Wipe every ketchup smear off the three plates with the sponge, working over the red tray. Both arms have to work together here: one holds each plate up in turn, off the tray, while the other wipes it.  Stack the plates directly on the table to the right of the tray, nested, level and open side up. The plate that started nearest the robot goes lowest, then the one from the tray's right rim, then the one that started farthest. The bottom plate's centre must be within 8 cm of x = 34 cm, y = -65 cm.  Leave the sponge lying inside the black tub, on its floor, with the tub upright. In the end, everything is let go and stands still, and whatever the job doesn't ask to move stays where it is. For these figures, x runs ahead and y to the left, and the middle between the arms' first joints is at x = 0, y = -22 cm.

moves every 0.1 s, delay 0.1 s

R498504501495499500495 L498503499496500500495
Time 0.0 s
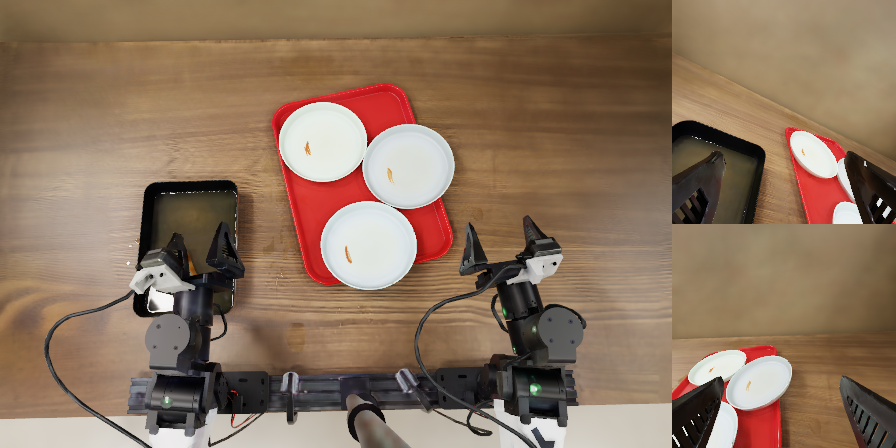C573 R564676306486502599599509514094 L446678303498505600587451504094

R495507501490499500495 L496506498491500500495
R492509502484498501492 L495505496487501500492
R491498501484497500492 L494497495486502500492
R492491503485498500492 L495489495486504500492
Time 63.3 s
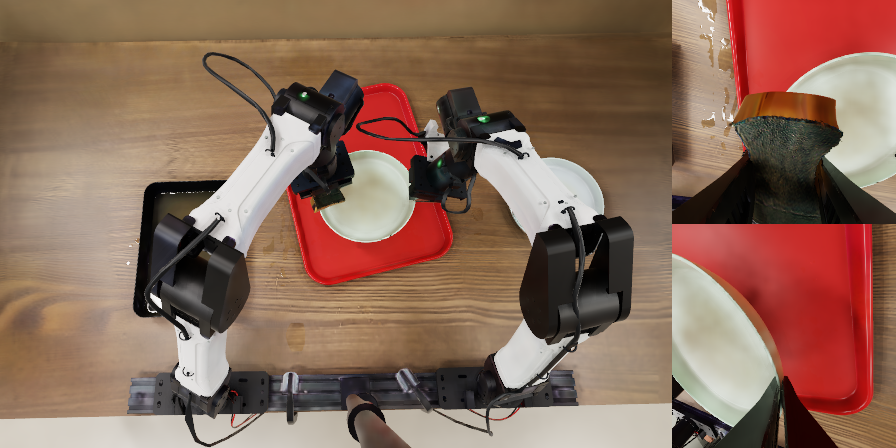C573 R538706326465594499594535496004 L493694326505600500594496533045

R537497490501505503500 L464511488498496502500
R538498489501505503500 L462512488498496502500
R539498489501505503500 L461512489498495502500
R538498489501505504500 L461512489498495502500
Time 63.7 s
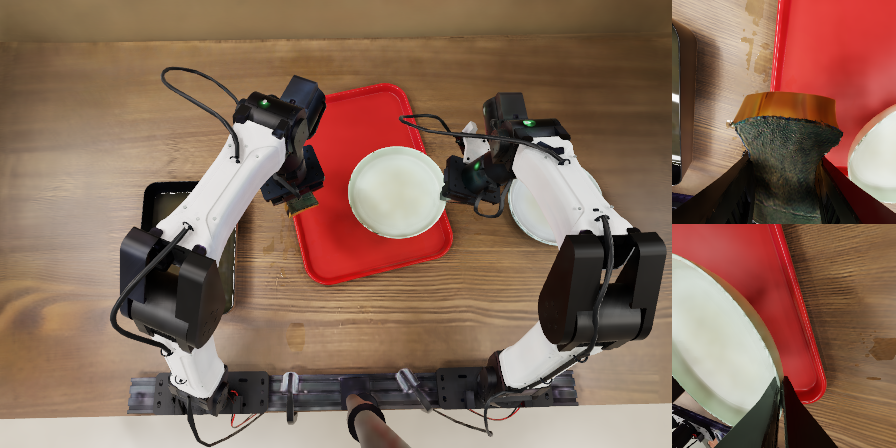C573 R554705325464593503592536487004 L480695324504600500591496540045

R538498489501505504500 L461512489497496502500
R537499489501505504500 L461513488497496503500
R536499489501504504500 L461513489498496503500
R536499489501504504500 L461513488498496503500
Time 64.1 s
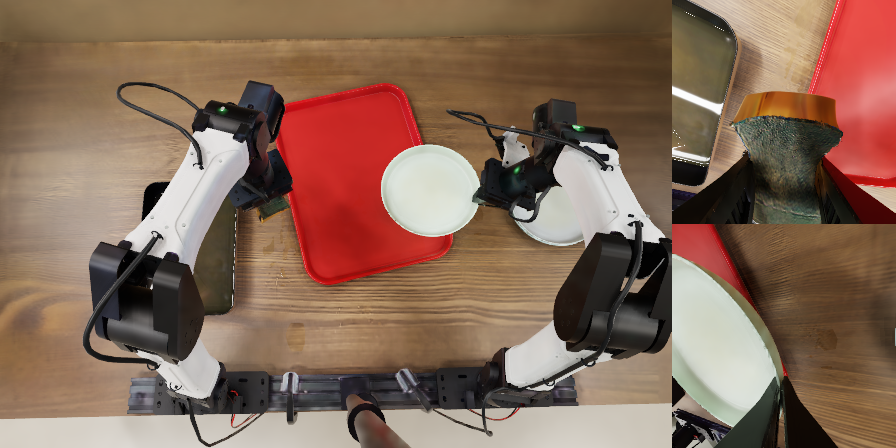C573 R567705324463593506590537479004 L468696322504600500589496546045

R536499490501504503500 L460512488498496503500
R536499493502504503500 L460512488498496503500
R536499495502505503500 L460513488498496503500
R538500498502505503500 L460514488497496503500
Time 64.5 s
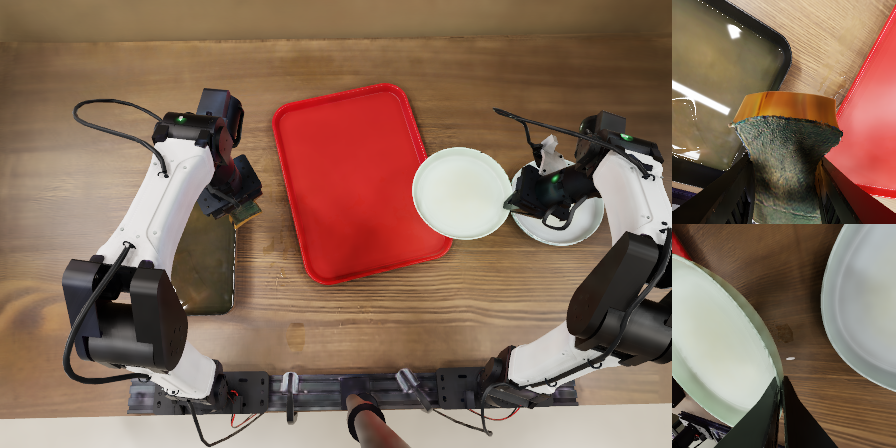C573 R581705321462592509588539472003 L455697320504600501585497553045

R539500499502505504500 L460514487497497503500
R539501499502505504500 L461514487497497503500
R539501500503505503500 L464516487497497503500
R539501501503505503500 L467518488497498502500
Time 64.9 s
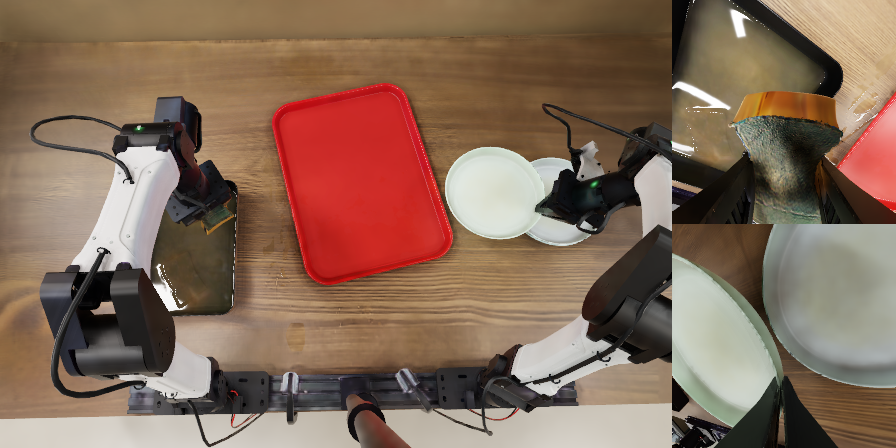C573 R596705319462592512584540464003 L442699318503600501581497559045

R538500500502505503500 L469520488497498502500
R539501500502505503500 L476523488496499502500
R539502500502505503500 L483526489496500502500
R539503500503506503500 L488527489495500501500
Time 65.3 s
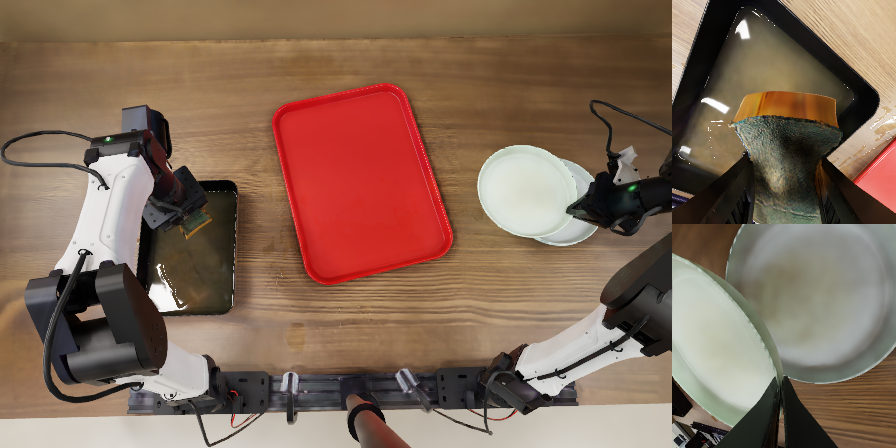C573 R610705318462591516581541458003 L433702318502600502578497562045

R537505499503506503500 L492533489495500501500
R533506500502505503500 L495536489494500501500
R526506501502504503500 L498537488493501500500
R518511502502502503500 L499537487492501500500
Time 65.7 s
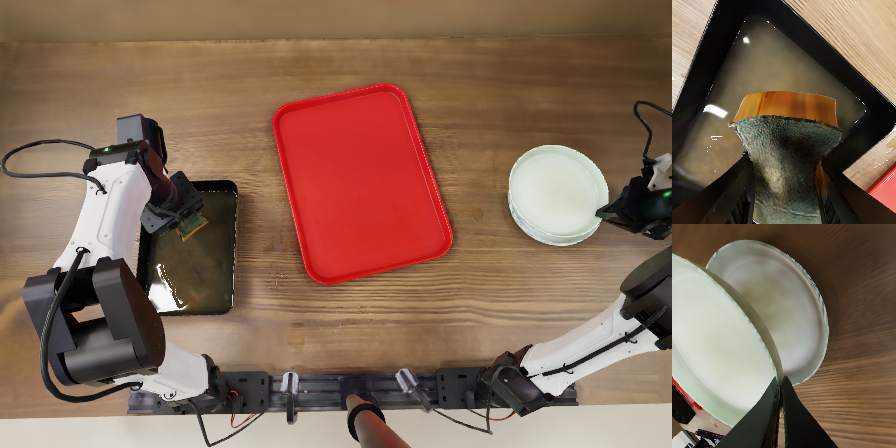C573 R624707317463591520577542452003 L430708318501600505578496563045

R511514502502501503500 L499536488492500500500
R507515502502501503500 L501535487492500500500
R506514503502501503500 L501533487493500500500
R504509503502501502500 L501527486493500500500
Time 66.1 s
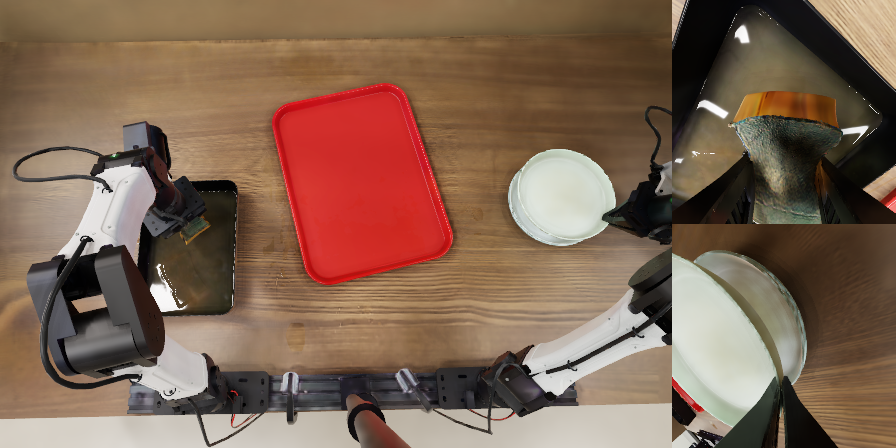C573 R627710316461590519575543450003 L430713318501600504578497562045

R503509504 L501525487493500500500
R502509505503501501500 L500524488493500500500
R501511504 L500526487493500500500
R498514502 L501527486492500500500
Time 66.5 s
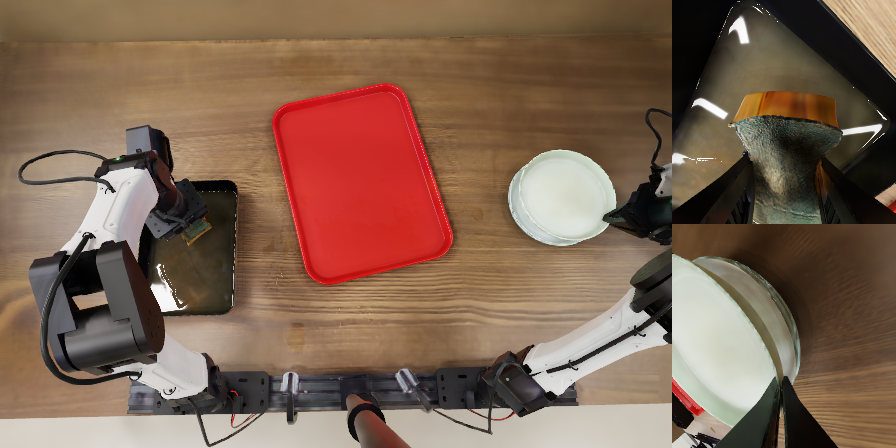C573 R629712317462590521576543451003 L429716318501600505578496562045

R496516500501500503500 L501526486492500500500
R495514498500500504500 L501523487493500500500
R493513497499500505500 L501521487493500500500
R494511497500501504500 L501519487493500500500
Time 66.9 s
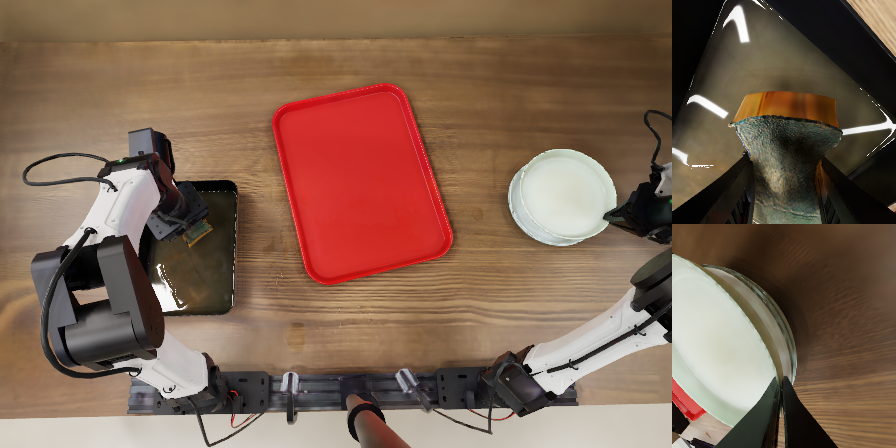C573 R629713317463590521576543451003 L429718318501600504578497563045

R494509498500501504500 L501519486493500500500
R494509498500501504500 L501519487493500500500
R494508498500501504500 L501519487493500500500
R495507498500501503500 L500515489494500501500
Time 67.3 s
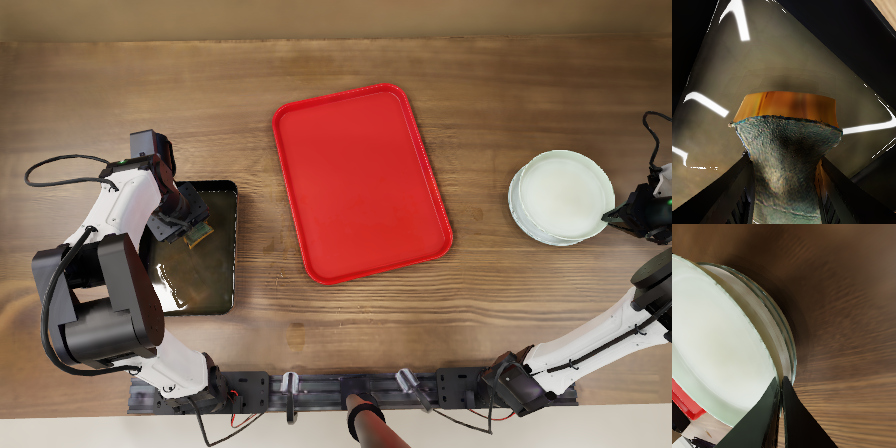C573 R629714317462590521575544451003 L430720317501600502578498563045

R497505499 L500508494
R498503500 L500503498
hold
hold
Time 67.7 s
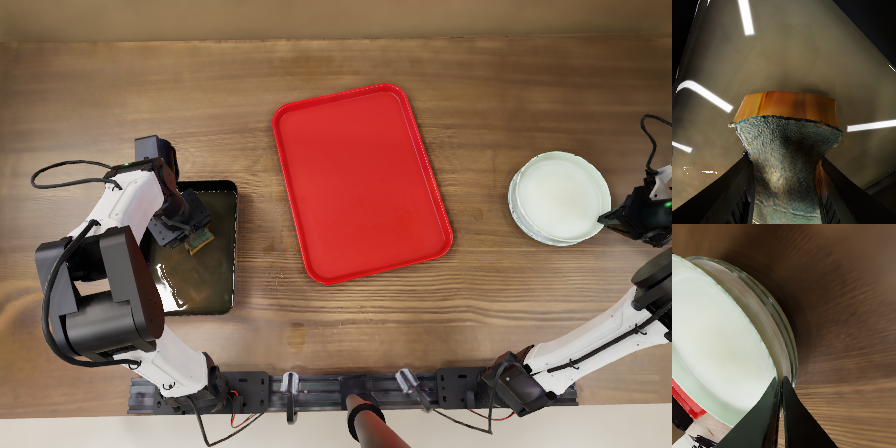C573 R628715317460589522574545451003 L429722315500600498578501563045

hold
hold
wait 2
R500500500500500500528 L500500500500500499525
R500500500500500500528 L500500500500500499525
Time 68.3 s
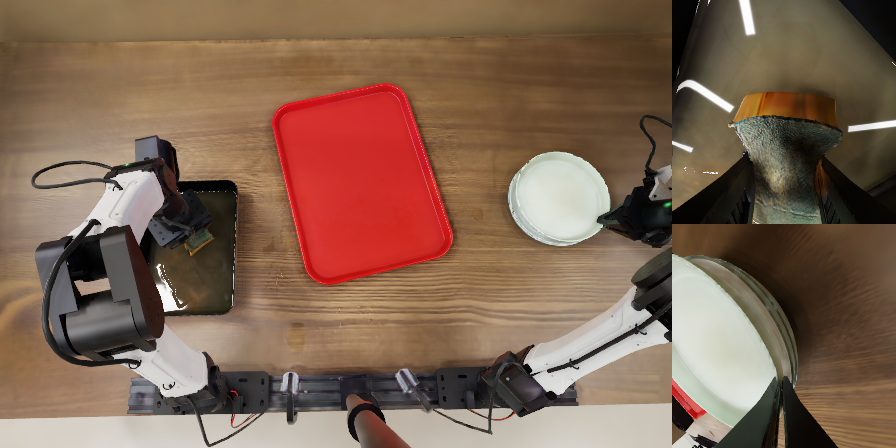C573 R628716317460589522574546451015 L429722315500600498578501563056

R501500500500500500516 L501500500500500499514
hold
hold
hold
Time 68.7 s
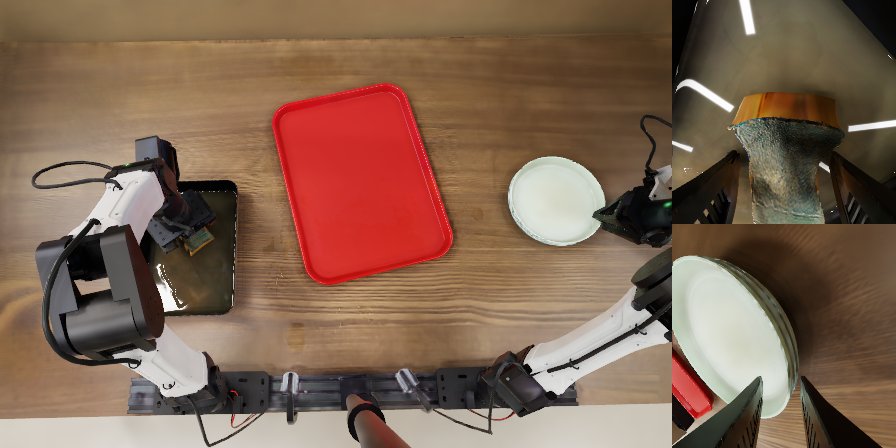C573 R628716317460589522574546451030 L429723315500600498578501563069

R504494498 L501494500
R506488496 L501488500
R512475495 L500475502
R518464495 L499462506503500500500
R519468498502498496500 L497456515507500501500
R515478500502497496500 L496457519510500502500
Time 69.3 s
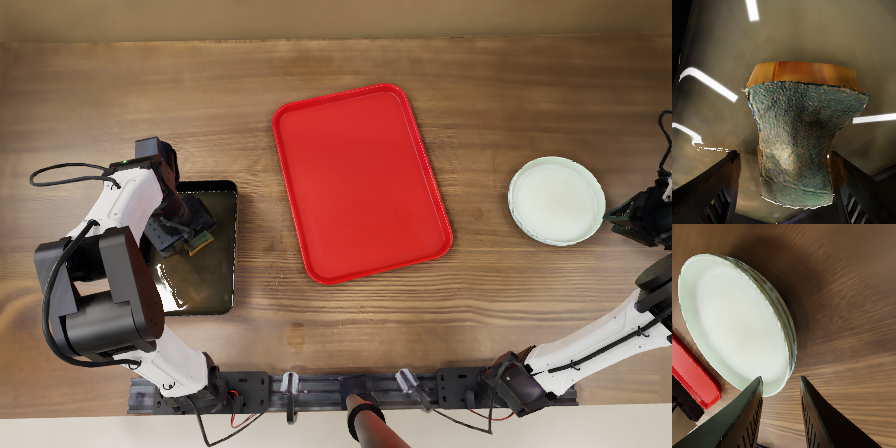C573 R630709314458588522572547448030 L430719311502600490578505562069

R509486500501497497500 L497464516509500502500
R507490500501497497500 L498469513507500501500
R507491499501498497500 L498472513507500501500
R507491499501498497500 L498474513507500501500
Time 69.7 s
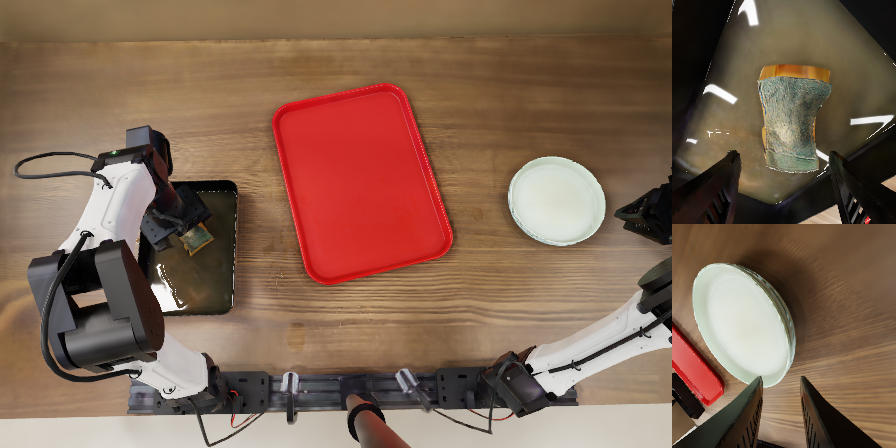C573 R632705314458588522572547450030 L430712312501600492578504562069

R506492500500498497500 L498474512507500501500
R505493501500498497500 L498474512507500501500
R505494500500498497500 L498473513508500502500
R504495500500498497500 L498474513508500502500
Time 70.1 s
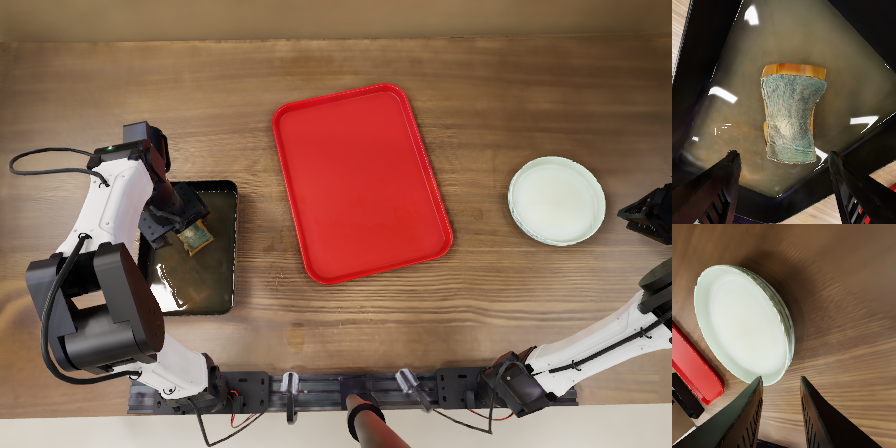C573 R633705314459588523573547450030 L430710312501600492578504562069

R504495500500498497500 L497477512508500501500
R503496500 L498479511507500501500
R502497500 L499481510507500501500
R501498500 L498481511507500501500
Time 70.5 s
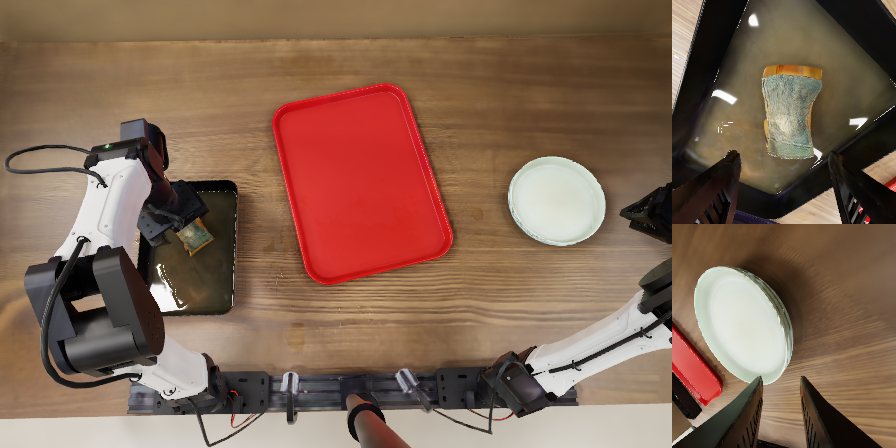C573 R633704314460589522574546451030 L430709312501600493578504562069

R500498500 L498481511507500501500
L498482511507500501500
L499485509506500501500
L499491505503500501500
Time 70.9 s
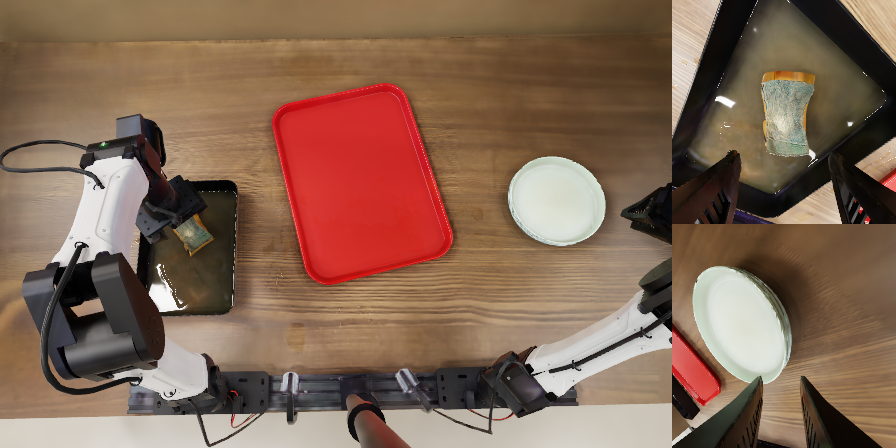C573 R634704314460589522575545451030 L429705314500600497578502563069

L500497502
hold
hold
hold
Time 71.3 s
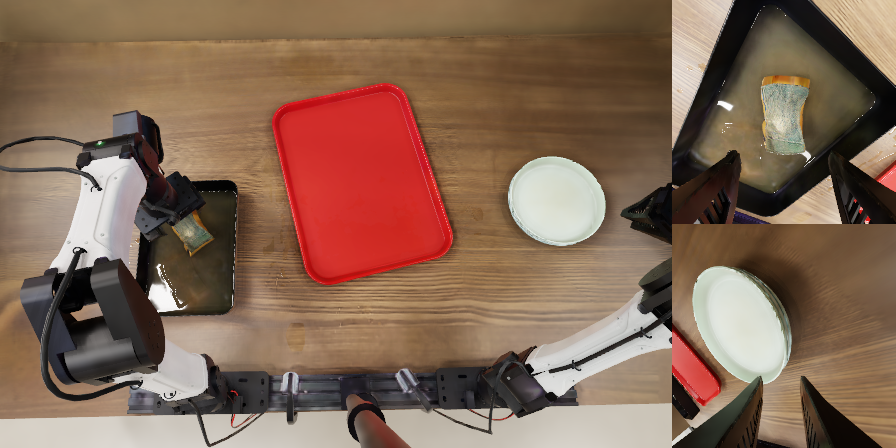C573 R634704314460589522575545451030 L429704315500600499578501563069

hold
hold
hold
hold
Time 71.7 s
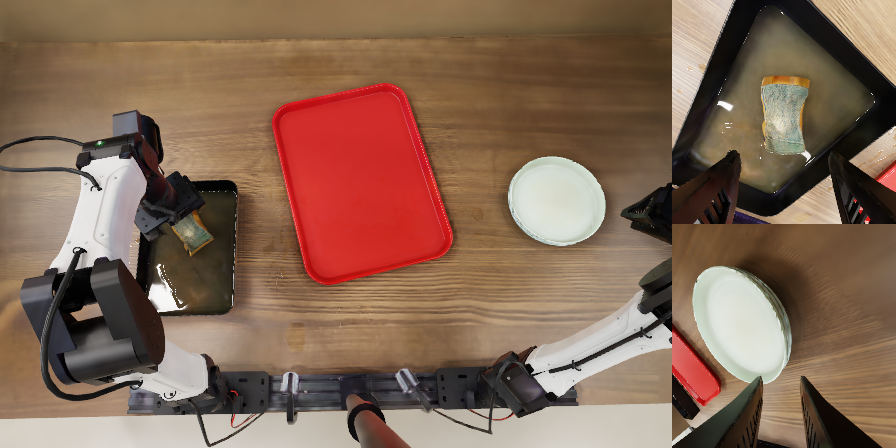C573 R634704314460589522575545451030 L429704315500600499578501563069

hold
hold
hold
hold
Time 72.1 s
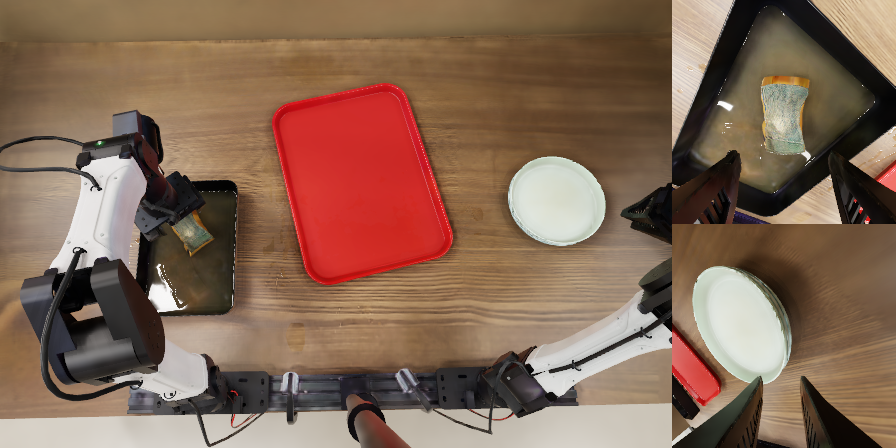C573 R634704314460589522575545451030 L429704315500600499578501563069

hold
hold
hold
hold
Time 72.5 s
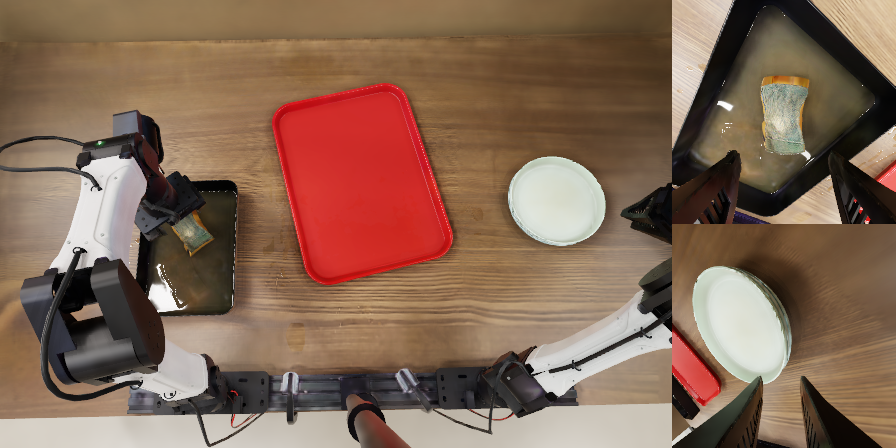C573 R634704314460589522575545451030 L429704315500600499578501563069

done
